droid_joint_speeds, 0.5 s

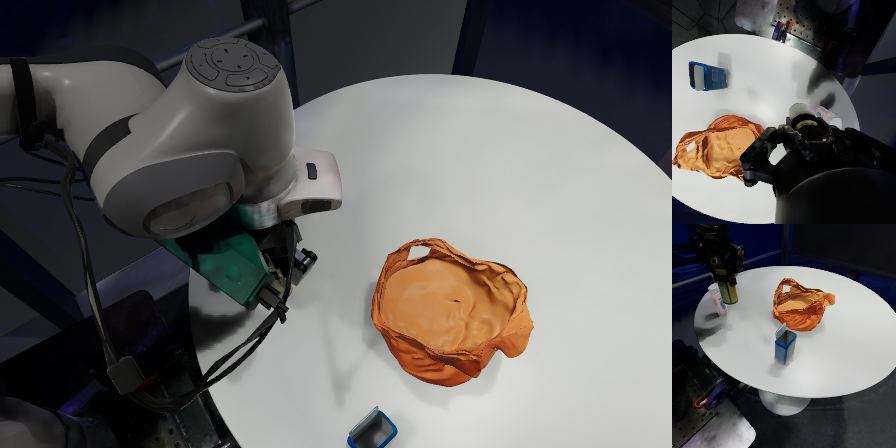R joints 3 -26 -5 -147 -1 119 -19, 387 -5 167, -1 3 -100, -34 94 3, 51. Camera 286 -314 770, 30 44 -85, 83 -55 0

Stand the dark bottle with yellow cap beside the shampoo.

[-0.01, 0.20, 0.00, -0.16, 0.00, 0.37, 0.02, 0.87]
